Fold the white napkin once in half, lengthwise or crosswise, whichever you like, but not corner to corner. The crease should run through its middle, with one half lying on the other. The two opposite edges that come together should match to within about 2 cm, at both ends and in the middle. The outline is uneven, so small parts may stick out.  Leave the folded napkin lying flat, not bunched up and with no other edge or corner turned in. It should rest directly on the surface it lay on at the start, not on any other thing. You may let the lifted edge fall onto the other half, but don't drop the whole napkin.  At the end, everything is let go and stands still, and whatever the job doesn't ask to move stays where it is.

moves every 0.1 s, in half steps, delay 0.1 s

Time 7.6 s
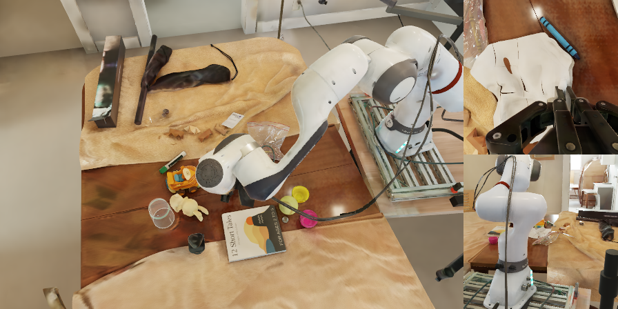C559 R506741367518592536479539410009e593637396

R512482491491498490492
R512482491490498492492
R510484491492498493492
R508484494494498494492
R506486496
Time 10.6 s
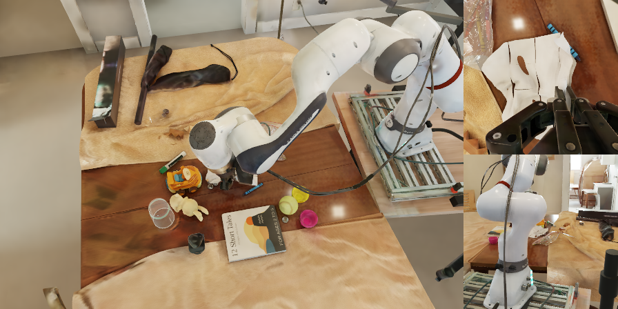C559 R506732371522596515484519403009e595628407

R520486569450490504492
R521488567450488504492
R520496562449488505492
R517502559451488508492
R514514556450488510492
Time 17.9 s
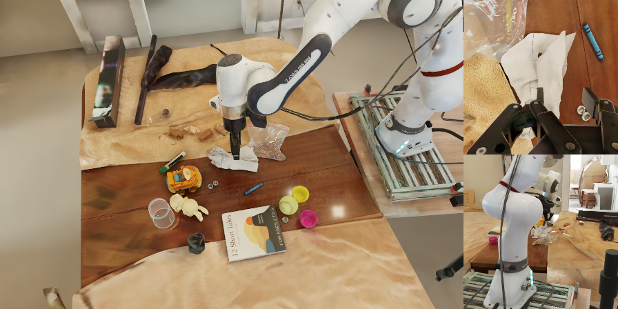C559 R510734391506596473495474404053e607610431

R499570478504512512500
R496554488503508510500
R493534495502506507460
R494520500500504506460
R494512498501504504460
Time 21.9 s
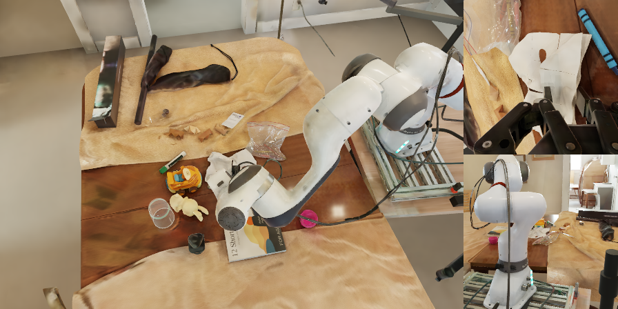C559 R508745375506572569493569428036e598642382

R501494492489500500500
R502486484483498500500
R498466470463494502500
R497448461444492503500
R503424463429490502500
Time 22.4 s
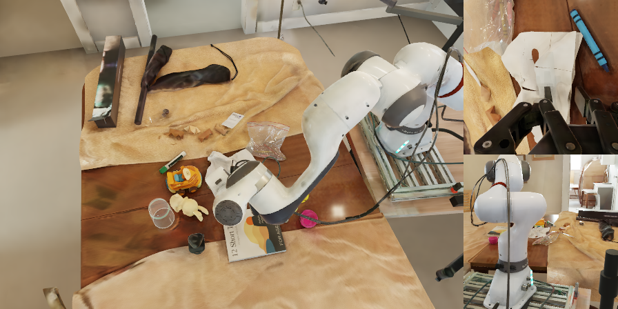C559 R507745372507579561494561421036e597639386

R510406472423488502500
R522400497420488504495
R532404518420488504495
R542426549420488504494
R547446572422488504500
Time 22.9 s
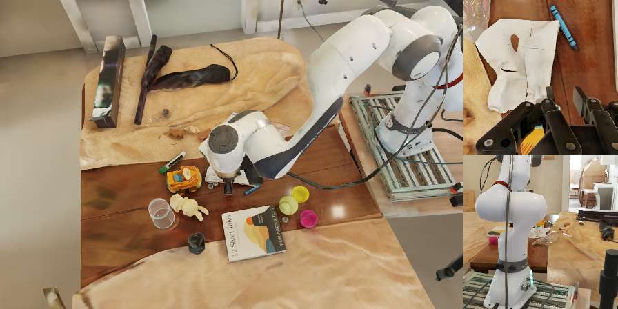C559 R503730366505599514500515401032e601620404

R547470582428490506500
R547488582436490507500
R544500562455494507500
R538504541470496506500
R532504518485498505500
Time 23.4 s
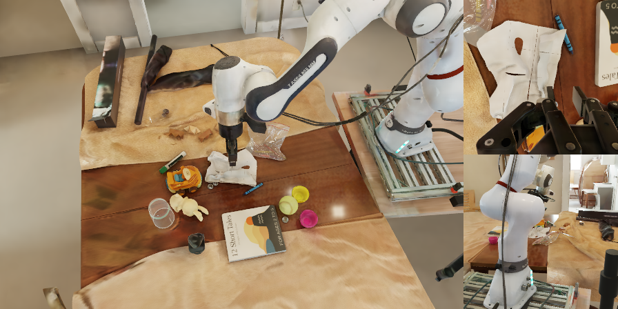C559 R506724381504595468506468406030e608609424

R528502504496500505500
R523500500
R523500502
R521500507
R519502511505502504500
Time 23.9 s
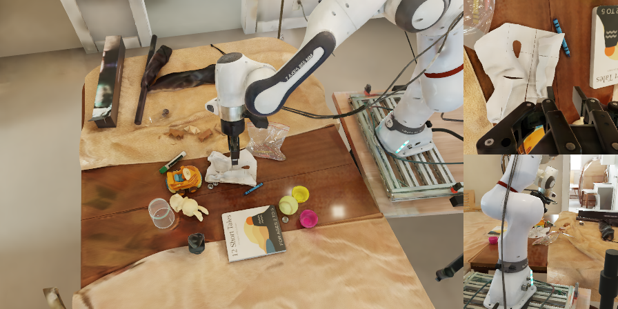C559 R507724380504593464508464407030e609608427

R520504509
R520506509
R514506507
R509506505
R501504503
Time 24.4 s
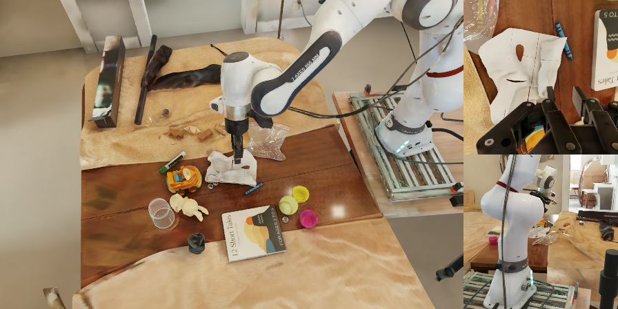C559 R510724381502594466508466406030e611606426

R496504499
R495502496
R495502496
R496502494
R496502494
R495502496
R494502498
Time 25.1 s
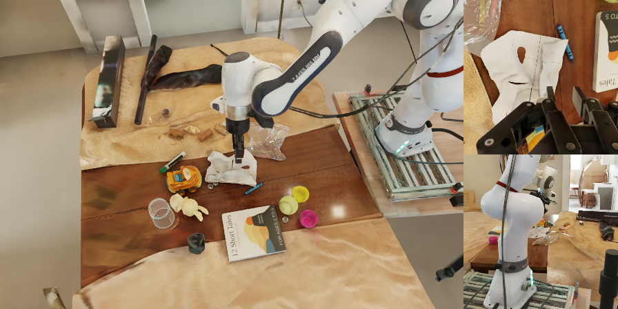C559 R510724381503594466508466406030e611606426

R494500498
R494500500
R495510502490504499500
R495520507479508499500
R495542513464514500500
R496562524453518500500
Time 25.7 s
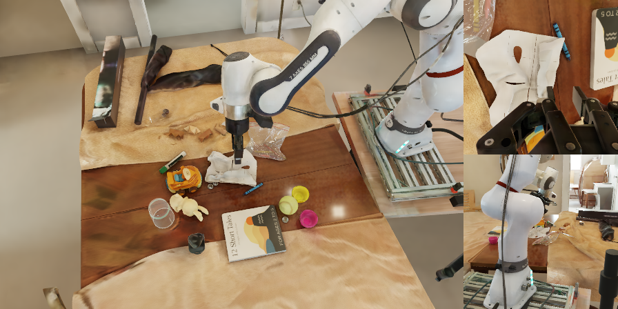C559 R509725381502592461505461408030e610607427

R500578519446522502500
R501584509444522502500
R499580485453518502500
R497572465463514502500
R494556451476508502500
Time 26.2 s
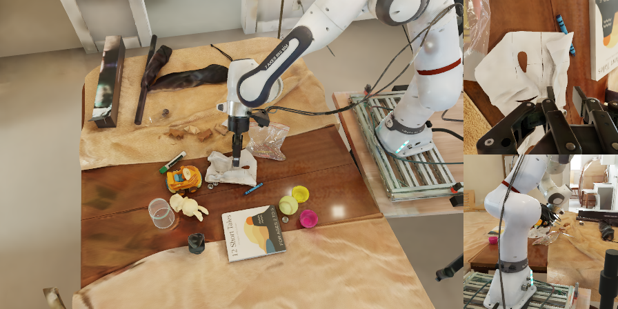C559 R509739384495576436493435424030e604615439

R492540446486504504500
R488520456492500504500
R487508470
R490498480
R491490482
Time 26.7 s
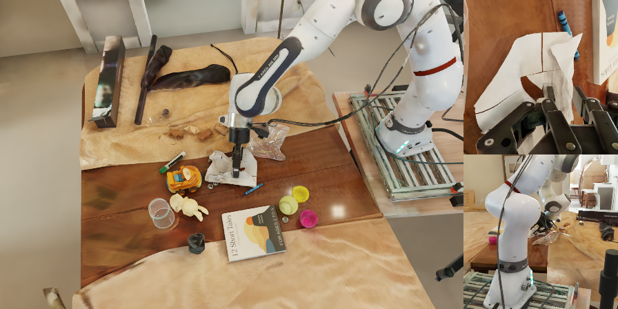C559 R509746377493571430491430429030e600622442

R494482481499500502492
R494476481499500502492
R495478485499502502472
R495482490499502502478
R498484493500502500481
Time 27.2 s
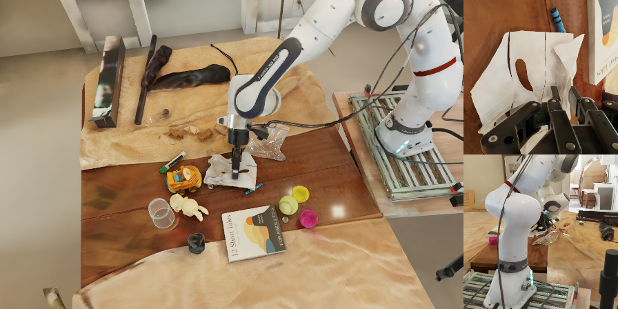C559 R508745375493571430493429430010e599622441

R499486496500502500490
R499486496500502500492
R499486496500502500492
R501486496500502500491
R503488499
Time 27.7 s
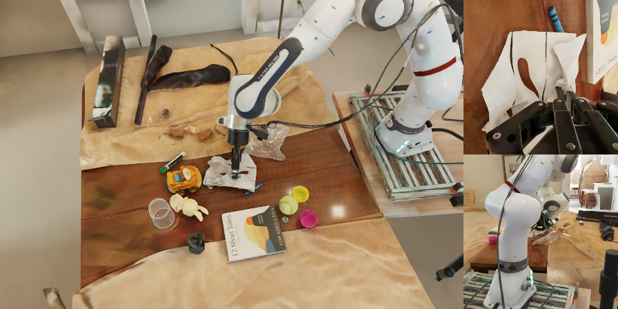C559 R507744374492571430493429430009e599622441

R504492501
R505496504
R507500505
R508498503
R506492500
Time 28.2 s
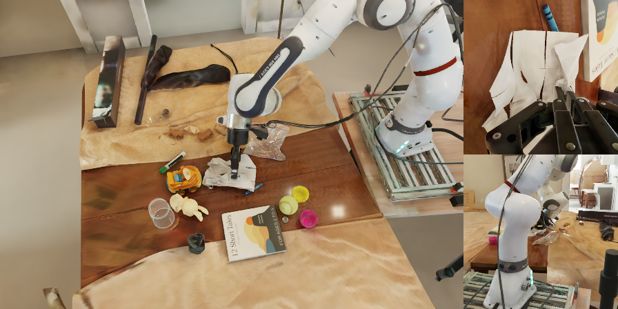C559 R507743374492571430492429430009e600621441

R504482499
R503474497
R504472501
R504472506
R506480506
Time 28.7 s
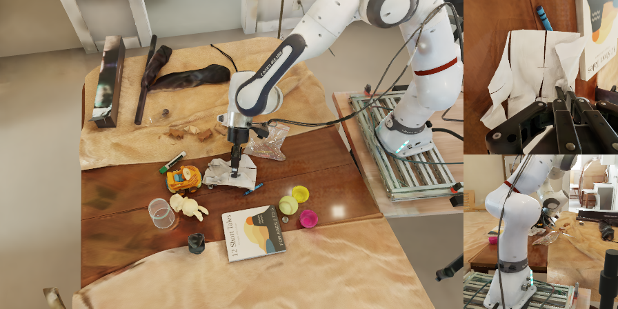C559 R507740374491571430492430429009e601619441

R507488505
R508494501
R509496499
R508496496
R508496496
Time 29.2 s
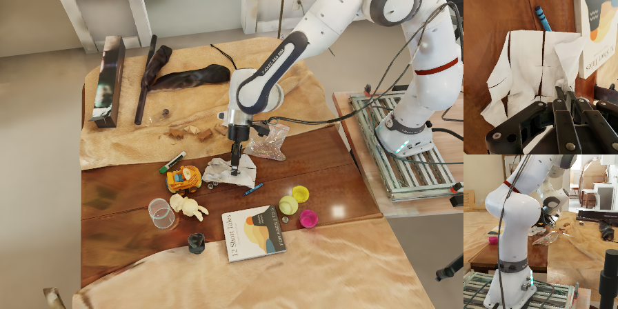C559 R507739375491572431492430429009e602618441

R505496498
R503496499
hold
hold
hold
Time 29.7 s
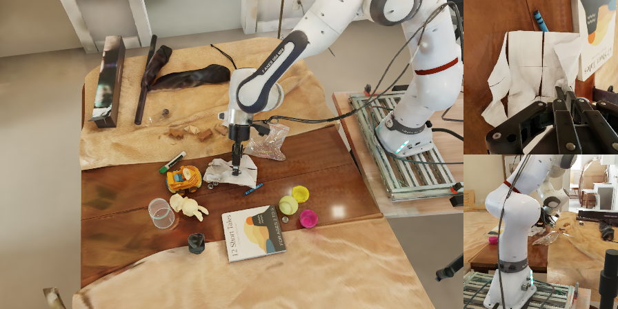C559 R508738375492571430492429430009e602618441

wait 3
R498496499504498499491
R499490497511498500492
R499476497524498498491
R499466497537498496492
R501458509553500495491
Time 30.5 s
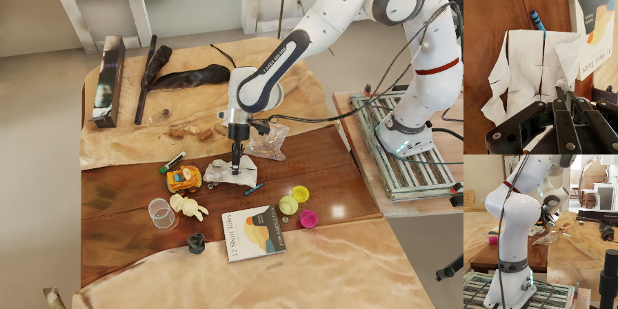C559 R508736374493575434491433426009e604615437

R502448518560500494491
R506454538553500495491
R508464554541500498491
R509488569522502499491
R512512579505502498491
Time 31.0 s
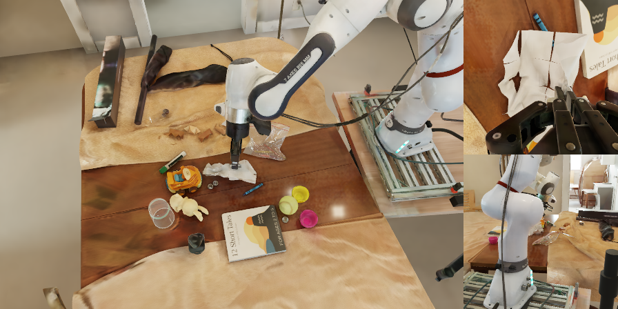C559 R507726378495589455491455411009e610607428

R515532577490500499491
R514540569478498503491
R512546557471496505491
R507550545466496505491
R503552529468494506492
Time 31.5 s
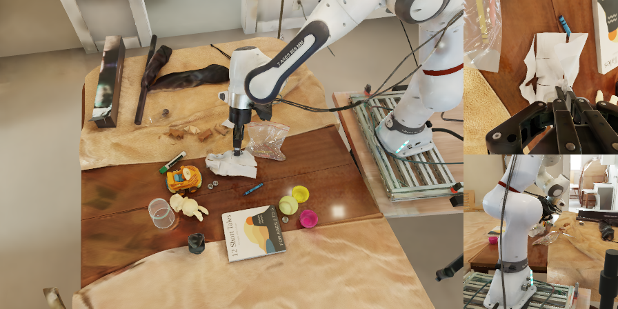C559 R510731392494584446488446417009e611607434

R498548518472494507491
R495538507479496505492
R490528499485496505491
R487516493490496505491
R486510491494496506492
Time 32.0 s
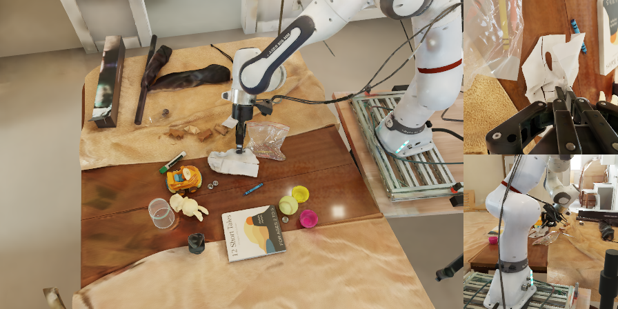C559 R512737396494577437489436424009e608611441

R486508493494496504492
R487508495496496505491
R489508496497496503491
R489510496
R491510497
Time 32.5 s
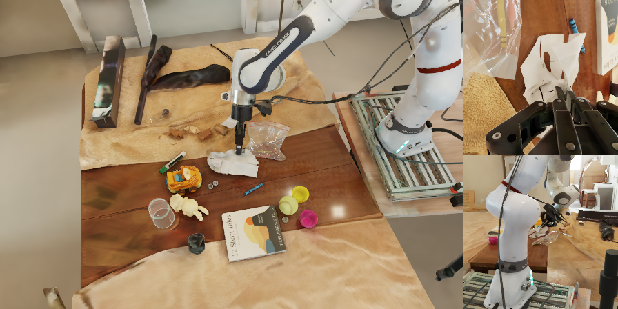C559 R511736395493576436491435424009e608612442

R492508499
R496506501
hold
hold
hold
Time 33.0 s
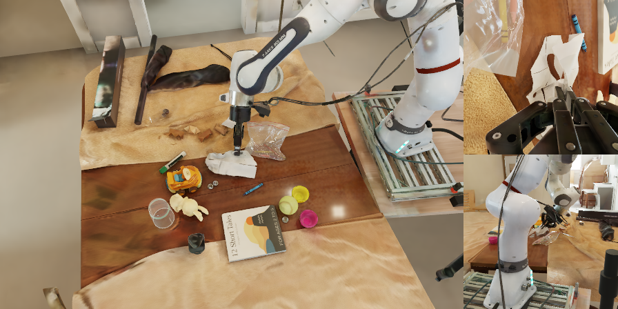C559 R510738395493575435492434425009e606614443

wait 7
R504502506507500498491
R503504510513500498492
R505512517529502497492
R505518523542502496491
R503526520553504493492
R502528511559504495492
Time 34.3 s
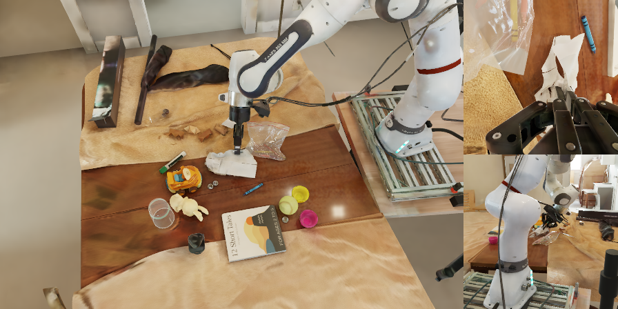C559 R510740397496582443493442419009e606613440

R501522498550506496492
R500516487540506499491
R500510489525506500492
R502512494515506501492
R502514501508506503492
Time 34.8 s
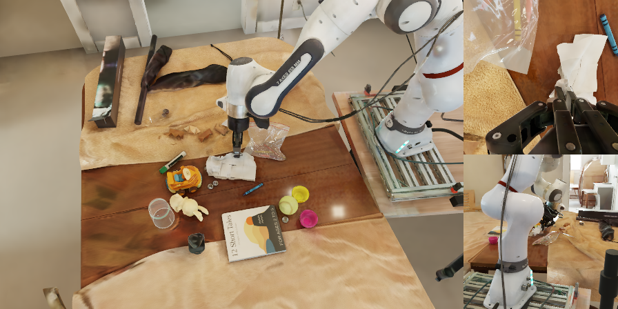C559 R510741395498593463492463407009e606611429

R502516505506506502492
R502514505506504502492
R501512503506504502492
R502512501506504502492
R502512501506504502492
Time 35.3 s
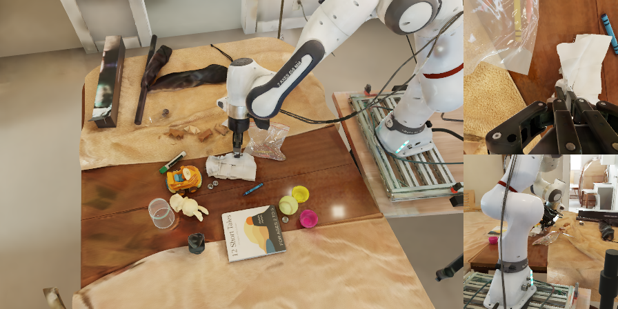C559 R510742396498593464491464407009e606611429

R502510501
R501506498
R501504498
R503504499
hold
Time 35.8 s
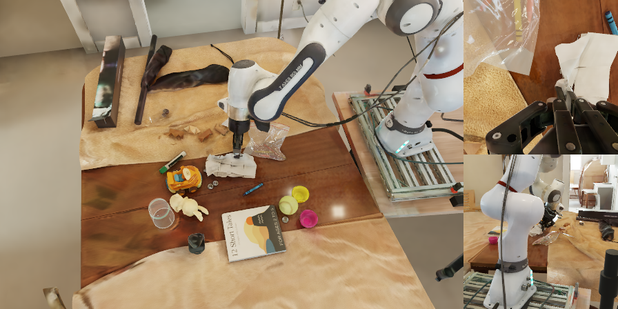C559 R510743396496594466490466406009e606610428

hold
hold
hold
hold
hold
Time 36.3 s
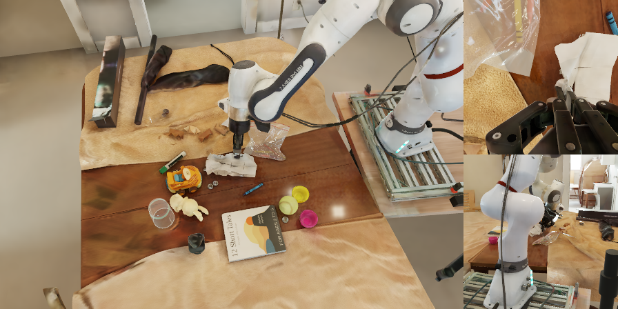C559 R510743396496594467490466406009e606610428

hold
R500500500498500499522
R500500500498500499522
R499498502498500499521
R497492503500500500512
R492478510
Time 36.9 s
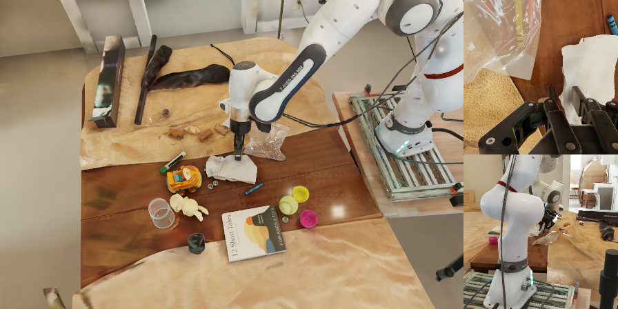C559 R511744396497594467489466406030e606610428

R492468516
R494440530504500501515
R497416539506500500515
R503392546509500499540
R507378545510500497535
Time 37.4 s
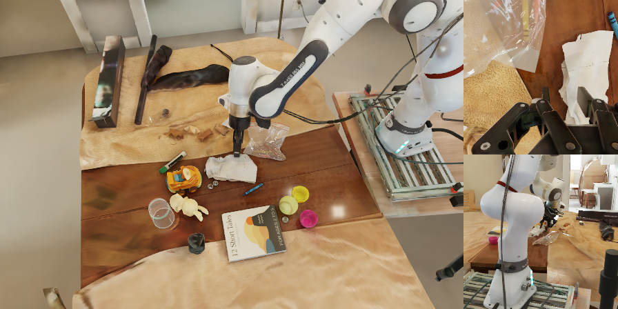C559 R510739399496595469490469406044e609608428

R511374542510500497540
R512376538510500495540
R513400530510500497531
R509422522508500496522
R506450513503500497513
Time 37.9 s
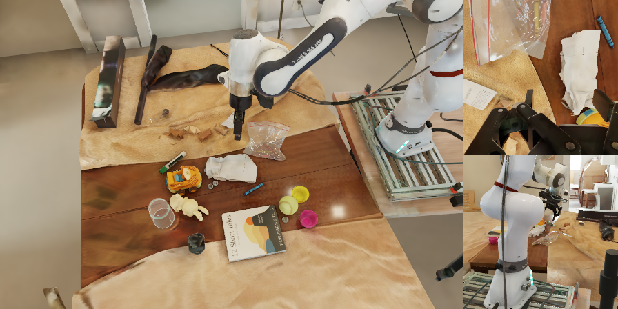C559 R511720406496597475489475404082e618601427

R504472506
R503484503
R502488501
R502488501
R500486500
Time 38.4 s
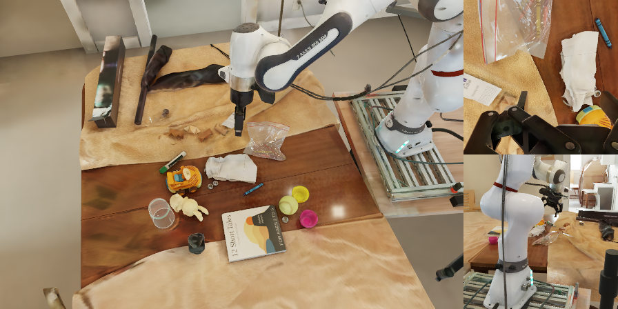C559 R512717407497597476489476404090e620599426

R497486501
R496490501
R496494499
hold
hold
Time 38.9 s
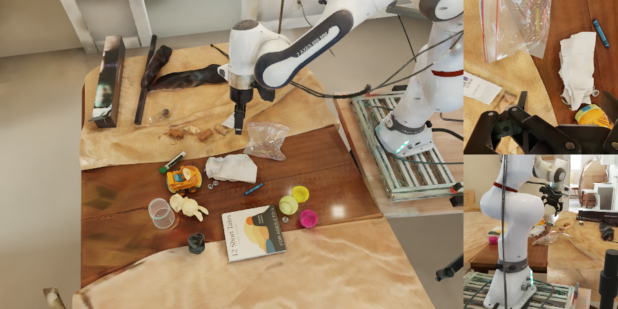C559 R511715408498597476489476404090e621599426

hold
hold
hold
hold
hold
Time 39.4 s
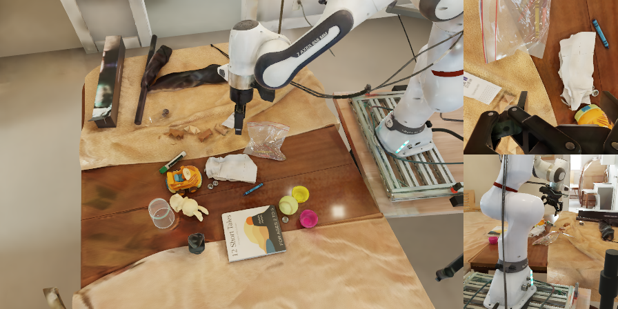C559 R511715407498597476489476404090e621599426

hold
hold
hold
hold
hold
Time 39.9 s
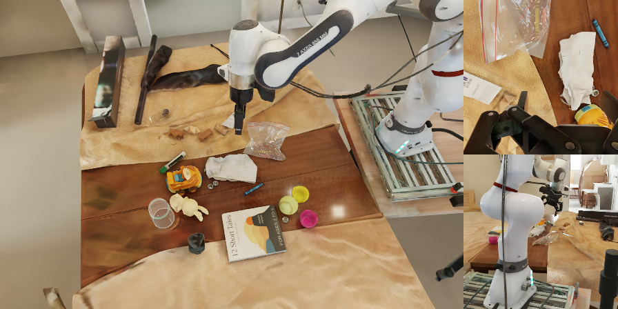C559 R511715407498597476489476404090e621599426

hold
hold
hold
hold
hold
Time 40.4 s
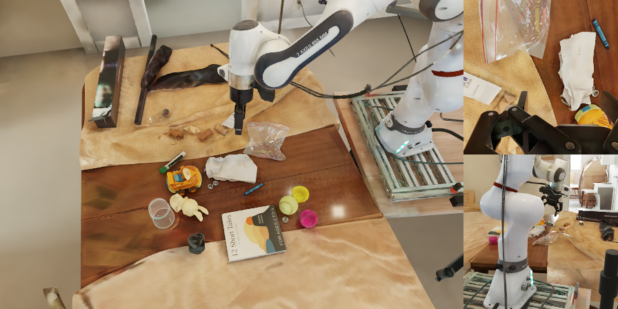C559 R512715407498597476489476404090e621599426

done
